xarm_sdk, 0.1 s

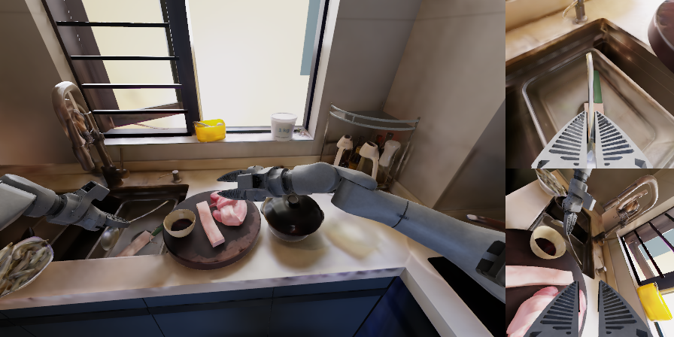R 575 118 167, 44 79 -42, 65 4 76, 34. L 577 493 -11, 49 -25 -83, -51 -86 -5, 11. Base. Camera 46 23 580, 84 -1 -54, 0 -100 1
right.set_servo_cartesian([574.8, 117.7, 167.5, 119.0, -29.4, 135.4])
right.set_gripper_position(241)
left.set_servo_cartesian([576.9, 492.6, -11.1, -176.9, -33.5, -32.7])
left.set_gripper_position(77)
base.move(0.0, 0.0, 0.0)

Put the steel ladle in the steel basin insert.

right.set_servo_cartesian([575.0, 117.6, 167.2, 119.1, -29.4, 135.4])
right.set_gripper_position(247)
left.set_servo_cartesian([576.5, 492.6, -22.2, -176.8, -33.6, -32.7])
left.set_gripper_position(0)
